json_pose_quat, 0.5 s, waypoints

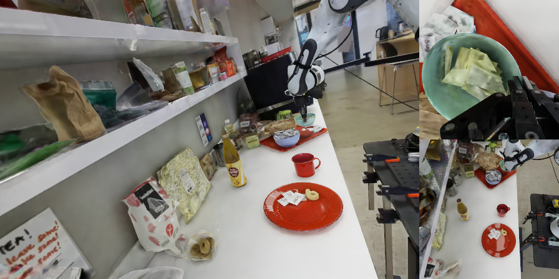R 418 -494 126, 2 -20 -98, -1 98 -20, 5. Camera 346 746 537, 48 -83 -29, -87 -40 -31
{"arm": {"position": [0.418, -0.494, 0.126], "rotation": [0.011, -0.007, 0.995, -0.100], "gripper": 0.005}}

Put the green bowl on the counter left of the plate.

{"arm": {"position": [0.415, -0.439, 0.176], "rotation": [0.000, -0.012, 0.995, -0.096], "gripper": 0.000}}
